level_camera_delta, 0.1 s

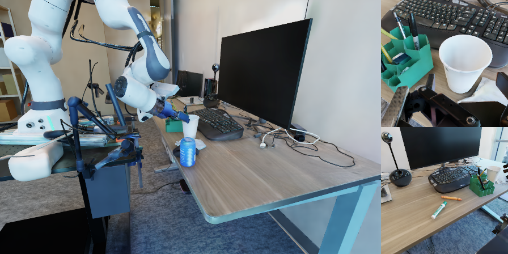R -37 265 848, 56 52 65, 75 1 -66, 88. Camera 372, 0 34 94, 100 -1 0

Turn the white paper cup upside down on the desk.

R524525520498502501500
